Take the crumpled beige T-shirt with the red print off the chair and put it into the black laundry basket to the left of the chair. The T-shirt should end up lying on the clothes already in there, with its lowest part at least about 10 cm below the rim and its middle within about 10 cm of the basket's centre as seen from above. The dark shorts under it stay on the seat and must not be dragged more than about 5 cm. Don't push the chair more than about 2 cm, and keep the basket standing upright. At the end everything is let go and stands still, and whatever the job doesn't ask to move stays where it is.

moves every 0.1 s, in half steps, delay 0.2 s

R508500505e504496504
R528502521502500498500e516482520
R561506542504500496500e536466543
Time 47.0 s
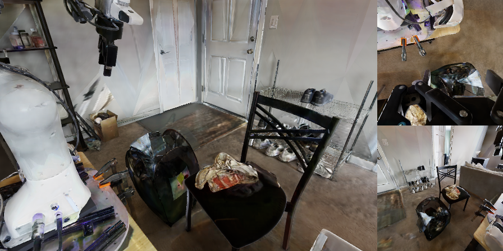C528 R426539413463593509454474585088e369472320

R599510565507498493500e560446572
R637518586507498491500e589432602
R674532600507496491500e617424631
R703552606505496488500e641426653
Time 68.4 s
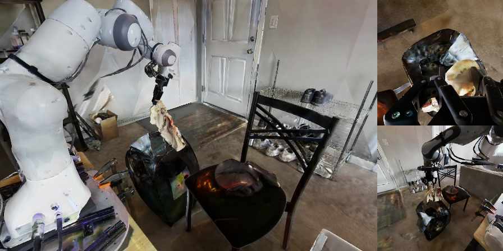C528 R444607519458590489472498596047e434505419

R509532513
R509530513
R507526511
R505518510
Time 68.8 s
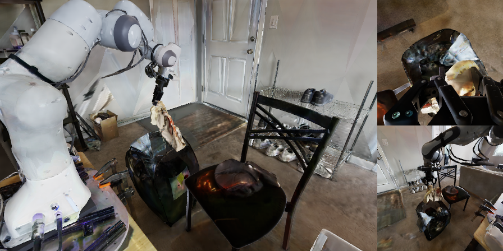C528 R445609519458590489471498596047e435507419

R501508510
R499498508
R497494506
R498494504
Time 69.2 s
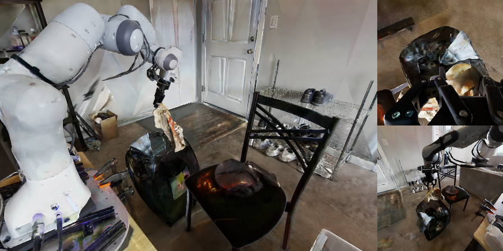C528 R445612520458590490471497596046e435508420

R498494504
R498494504
R498494502
R500494502
R502494502
R502494500
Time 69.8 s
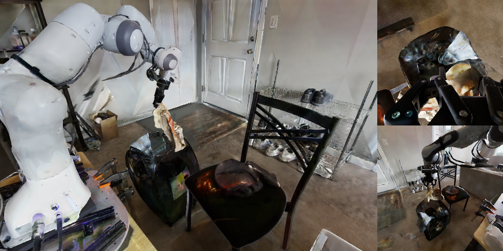C528 R445611520458590490471497596046e435508420

R502494500
R502494500
R502494498
R500496498
R500496496
R500498496
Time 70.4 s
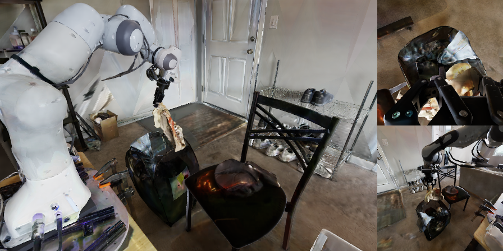C528 R445611521458590491471496596046e435508420

R500498496
R500498496
R490474499500504500490
R478450504504510502490
R465436507508518503490
R453430504508526505490
R453444488503526506490
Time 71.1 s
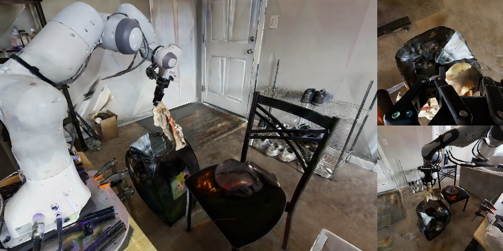C528 R444607525458590497474491596046e434505419

R456462476497526506490
R460478470495524506490
R464486471493522505490
R464488473493520507490
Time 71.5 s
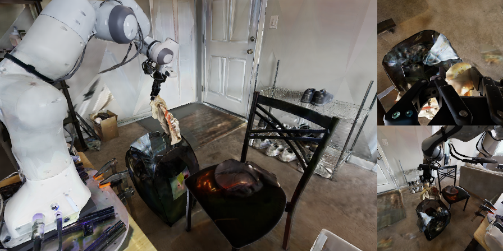C528 R440600527456590507482484597046e432498416

R466486475493520507490
R472486475493516507490
R478488474491514505490
R482488474490510505490
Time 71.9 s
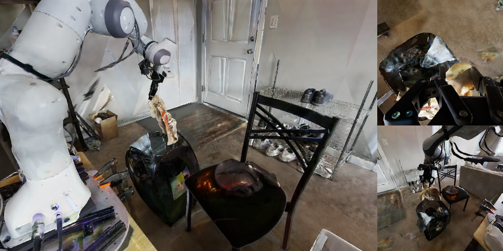C528 R437600527456589511488482598046e431495414

R482490474490510505490
R484490476490508505490
R484492478490508505490
R488492481491506505490
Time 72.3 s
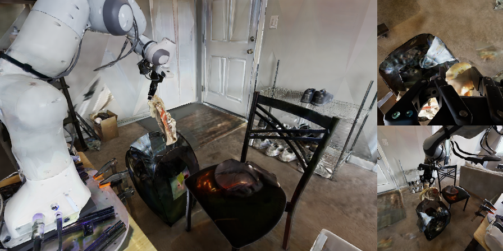C528 R436600527456589511490483598046e431493413

R491494483494504503490
R497496486
R501498490
R503500494
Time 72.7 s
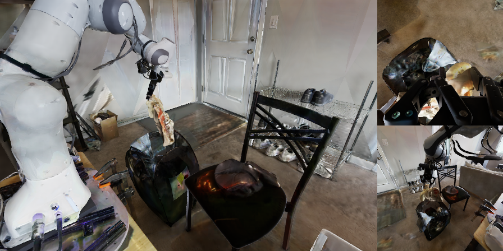C528 R434599525454588511493485599046e431492412

hold
hold
hold
hold
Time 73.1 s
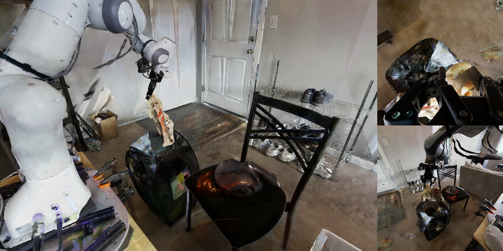C528 R435599524454589510493486599046e431492412

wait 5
R502508504504512504490
R501516506507526509490
R503536506511536513490
R506552503513540515490
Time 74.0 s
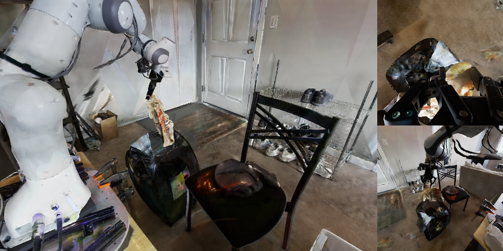C528 R435599524454588511496485599046e432492412

R504572496509528511490
R505586494507516507490
R502576500508506503490
R501582506508502503490
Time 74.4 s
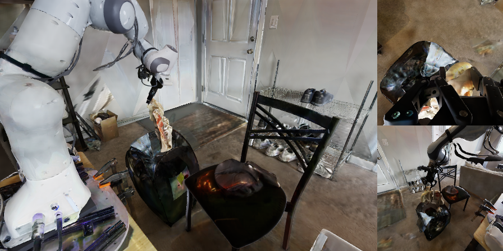C528 R436608524452585521512483598046e433493411

R506596501508498501490
R508592499506498503490
R512602497508492501490
R520604498508488497490
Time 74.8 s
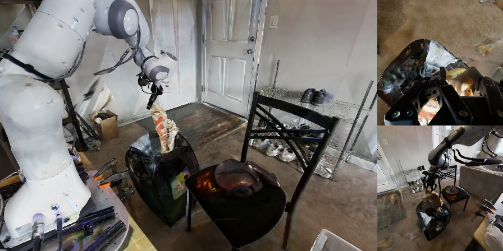C528 R434617523450584521511482598045e435497413

R532606499511486493490
R540592504511490493490
R545588508509492491490
R547578508509492491490
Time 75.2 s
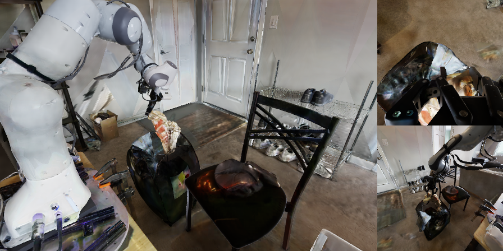C528 R431625521448584519504480598043e437501415

R547572510509490491490
R545566510509492491490
R543562512509492491490
R541556512509494491490
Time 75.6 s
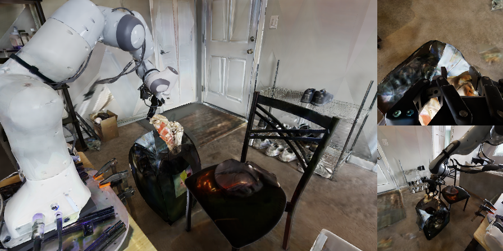C528 R433632520448584517498479598042e438505417

R541554514509494491490
R539552514509494491490
R539550514509496493490
R539544516507498493490
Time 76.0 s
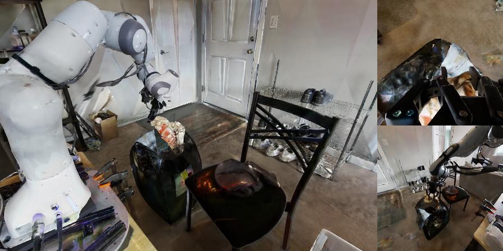C528 R433635519449584516494478597042e439507417

R539538517507500493490
R537532517507500493490
R535530515507500493490
R535530515507500493490
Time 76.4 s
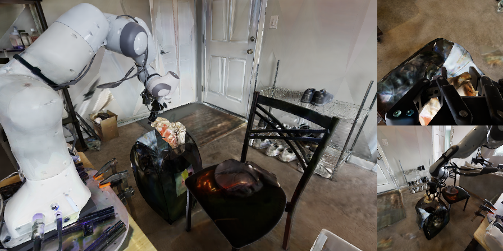C528 R434637519449584515493478597042e440509418

R535528515507500493490
R533526515507500495490
R523520510
R514512505
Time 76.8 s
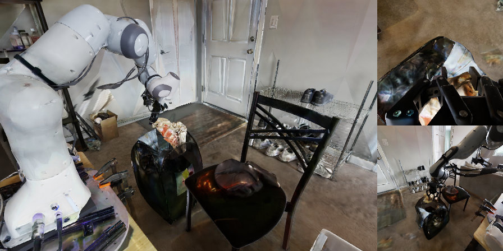C528 R436639520450585517492476597041e440510418

R504504500
hold
R496494498
R496494498
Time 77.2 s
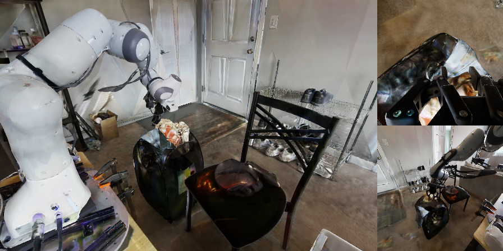C528 R439641521451585518491474596041e441513419

R496494498
R496494498
R496494498
R496494498
R496494498
R496494498
R483486484
R472480471
R461474460
R456470454
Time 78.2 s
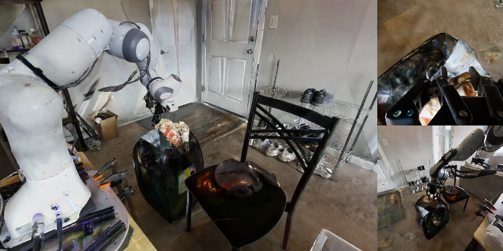C528 R438641521451585518491475596041e440511419

R456468452
R458466450502504500490
R462466450
R466464449
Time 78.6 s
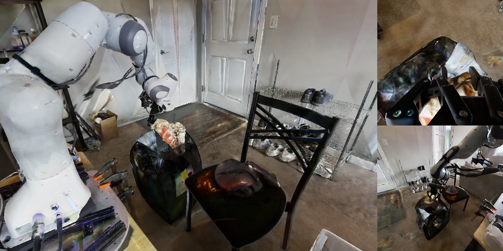C528 R431638515450585516491477597041e439506417

R481472460
R485474465
R489476469506502499490
R489480471506502499490
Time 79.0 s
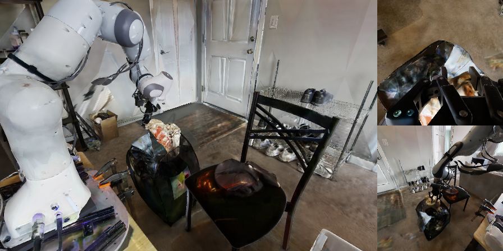C528 R425635509449585515492478597041e437500414

R488484475
R480484472
R474484472
R471484469
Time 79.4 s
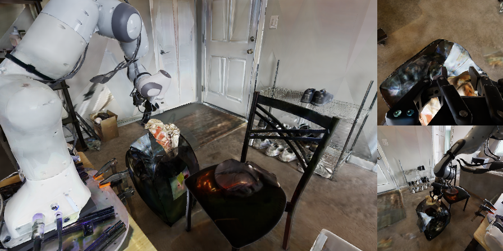C528 R426633508451586517493477597041e437497412

R469480469
R466478471504496504490
R466476473504496504490
R470478477504496504490
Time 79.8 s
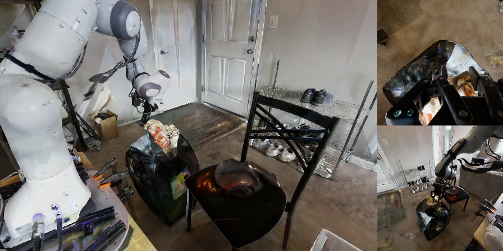C528 R425633505451586517494478597041e436495411

R474482482506496503490
R477484484506496503490
R477486486506496503490
R477486486506494503490
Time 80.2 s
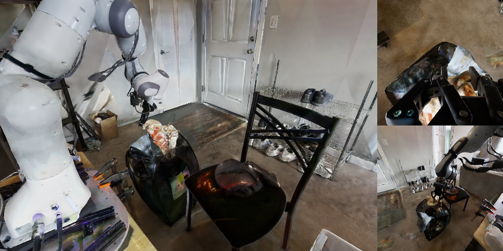C528 R424632504451586517494478597041e436494410

R479486488506494503490
R483486488504496502490
R489490491
R494494495
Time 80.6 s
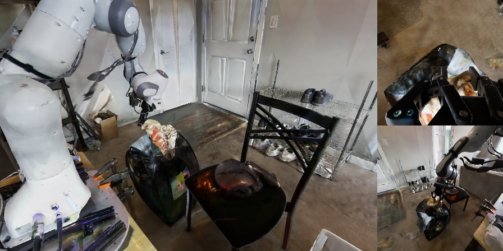C528 R421631503450585518493476597041e436493409

hold
hold
R502502504
R502502504
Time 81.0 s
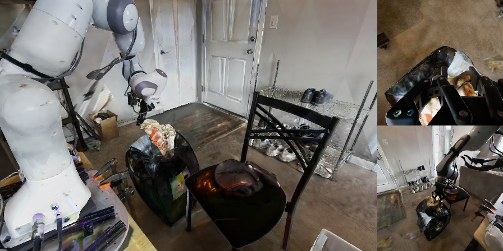C528 R421630502450585518492475597041e436491409

R502502504
R502502504
R502502504
R502502504
R502502504
R502502504
R496484502495490512490
R490464499490482521490
R492462499485476533490
R506468503483476537490
R516486505481476538490
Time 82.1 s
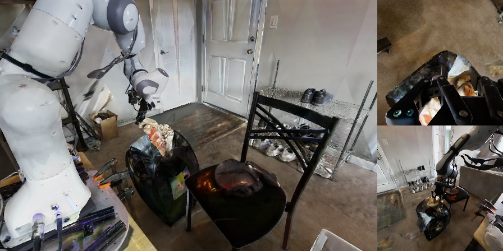C528 R418625502441580511488478597041e438493409

R521504508479478538490
R519516510481482530490
R513522511486488519490
R507522509489494509490
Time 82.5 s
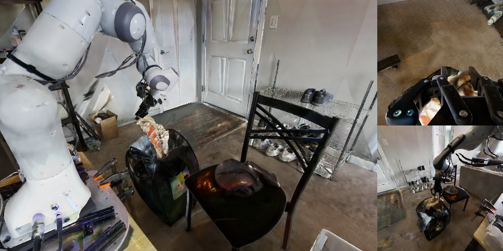C528 R421621502427568500483482597040e443500410

R502516502492496503490
R500508498492496501490
R500504496492496499490
R500504496492496499490
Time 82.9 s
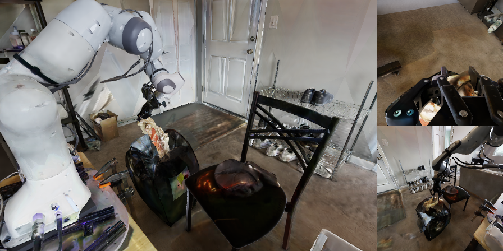C528 R421623503425566498482483597040e445505412

R498506498
R498506500
R500506500
R502504498
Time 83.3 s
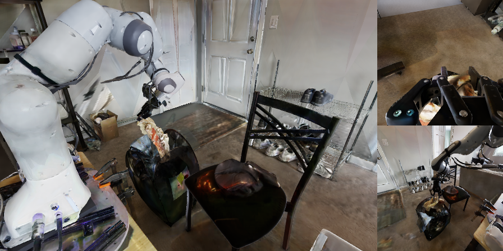C528 R421623503425566495481485597040e445506413

R504502496
R502500496
R502498498
hold
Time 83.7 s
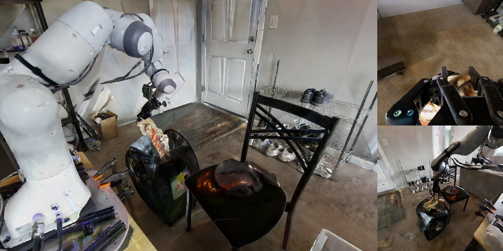C528 R421624503425566495481486597040e445507414

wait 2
R510524501502496500490
R522552502502494500490
R522554502502494500490
R528572506504490500490
R531584509504488500490
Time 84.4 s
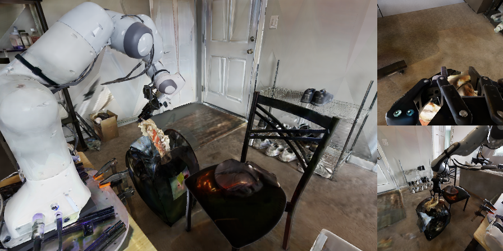C528 R424628502426567493479487597040e445511415

R525568510506488501490
R529574515506488501490
R531580517508486501490
R527564516508488501490
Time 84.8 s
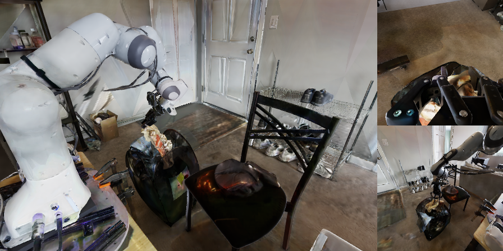C528 R427637502427567490475488596040e446519417

R527574514508486501490
R527584512508484499490
R523570512508488499490
R519574508508486497490
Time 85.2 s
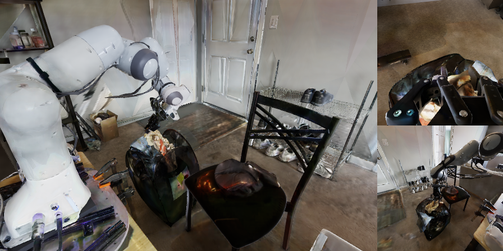C528 R431647502428568486470487594040e446529420

R516572503510486495490
R516568501510486495490
R512552503510490497490
R512546503510490495490
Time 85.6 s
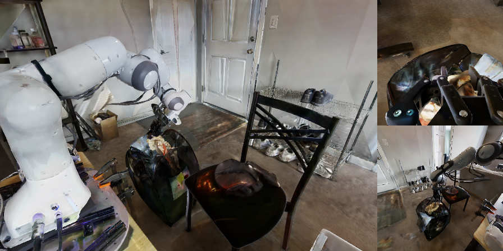C528 R433656502431570483464486592040e445537421

R512542503511492493490
R510540503511492493490
R508538503511494493490
R508538503513494493490
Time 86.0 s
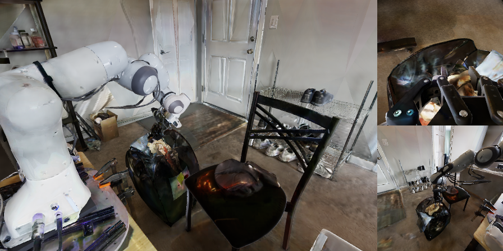C528 R434661501433572482460486591040e445540422

R508540503513494493490
R508542503515494493490
R506546501515492493490
R504544500514492495490
